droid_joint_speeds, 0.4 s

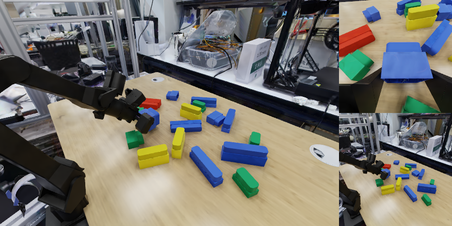R joints 38 76 33 -3 18 22, 297 169 57, 71 18 -68, 18 -98 -7, 60. Camera 110 -314 414, 44 71 -55, 84 -55 -4

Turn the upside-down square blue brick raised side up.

[0.01, 0.08, -0.13, 0.23, 0.00, -0.15, 0.37]
